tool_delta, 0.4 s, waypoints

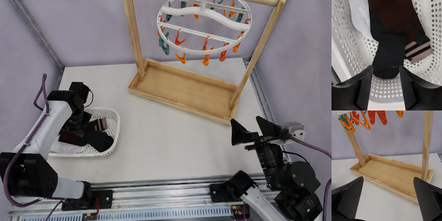R 242 538 290, -18 -18 97, 96 17 21, 86. L -370 748 371, -43 90 10, 23 0 97, 44. Camera 888, -2 85 52, 100 2 0

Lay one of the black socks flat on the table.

R500500500 L493499501500496502501
